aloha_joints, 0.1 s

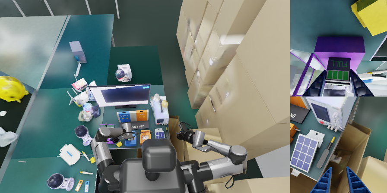R joints -30 -97 57 -128 142 -29 139, 362 -278 173, 52 25 -82, 43 -90 0, 26. L joints -79 41 -106 -83 -120 -79 -70, 390 324 70, 14 59 -80, -99 13 -7, 41. Camera -94 36 1450, 55 -3 -83, -5 -100 0
[-1.371, 0.711, -1.856, -1.447, -2.092, -1.383, -1.215, 0.41, -0.532, -1.694, 0.997, -2.240, 2.474, -0.501, 2.431, 0.26]

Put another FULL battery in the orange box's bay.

[-1.380, 0.723, -1.852, -1.467, -2.087, -1.392, -1.217, 0.22, -0.532, -1.694, 0.997, -2.240, 2.474, -0.501, 2.431, 0.26]
